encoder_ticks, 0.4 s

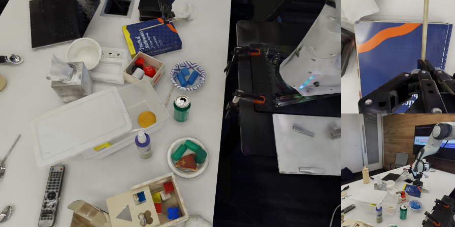R joints -22 40 -7 -118 13 158 -67, 495 -291 126, 1 0 -100, -45 90 -1, 4. Camera 410 547 894, 3 -45 -89, -100 -8 0
1792,2508,1968,705,2199,3850,1280,4

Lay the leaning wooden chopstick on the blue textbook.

1817,2627,1960,870,2198,3794,1344,0
